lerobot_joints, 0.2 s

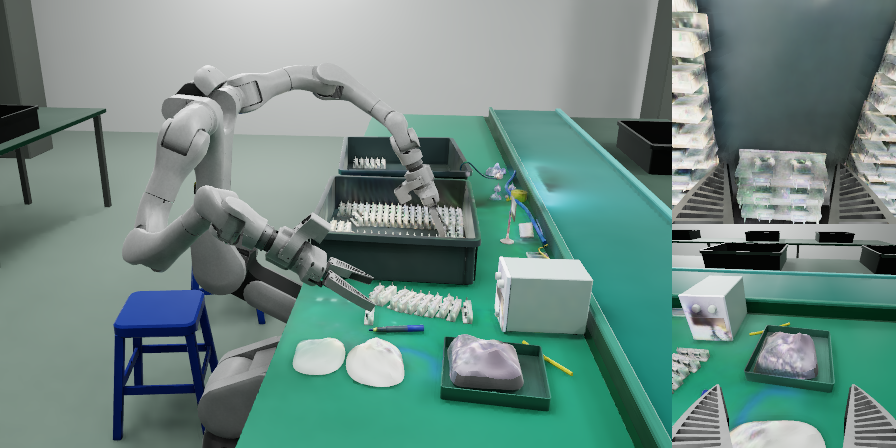R joints -106 -23 52 -136 15 -67 45, 472 -491 194, 86 7 -50, 9 -100 1, 119. L joints -21 41 138 -74 42 -30 -22, 680 308 46, 42 1 -91, -2 100 0, 101. Camera 534 -1766 818, -10 93 -34, 99 10 0
{"right_j1.pos": -105.8, "right_j2.pos": -23.2, "right_j3.pos": 52.2, "right_j4.pos": -136.3, "right_j5.pos": 15.1, "right_j6.pos": -66.7, "right_j7.pos": 45.4, "right_grip.pos": 99, "left_j1.pos": -21.5, "left_j2.pos": 41.1, "left_j3.pos": 137.7, "left_j4.pos": -74.3, "left_j5.pos": 41.9, "left_j6.pos": -29.9, "left_j7.pos": -22.2, "left_grip.pos": 84}

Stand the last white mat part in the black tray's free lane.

{"right_j1.pos": -105.8, "right_j2.pos": -23.2, "right_j3.pos": 52.2, "right_j4.pos": -136.3, "right_j5.pos": 15.1, "right_j6.pos": -66.7, "right_j7.pos": 45.4, "right_grip.pos": 99, "left_j1.pos": -22.5, "left_j2.pos": 41.5, "left_j3.pos": 137.7, "left_j4.pos": -75.1, "left_j5.pos": 41.6, "left_j6.pos": -30.4, "left_j7.pos": -22.6, "left_grip.pos": 85}
